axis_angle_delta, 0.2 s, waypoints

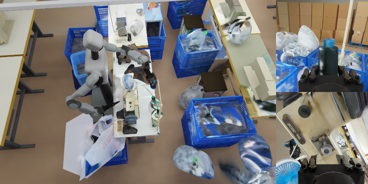R 172 -269 127, 93 31 17, 0 46 -89, 53. L 557 -241 417, 33 -91 -26, -93 -36 8, 51. Camera 350 -1190 2148, 2 45 -89, 100 -7 -1

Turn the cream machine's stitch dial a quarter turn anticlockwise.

right position: 0.6 0.3 0.1; rotation: -0.80 -0.53 0.29 0.2; gripper: 5.4
left position: 0.0 0.0 0.0; rotation: -0.63 0.77 0.07 0.5; gripper: 1.0
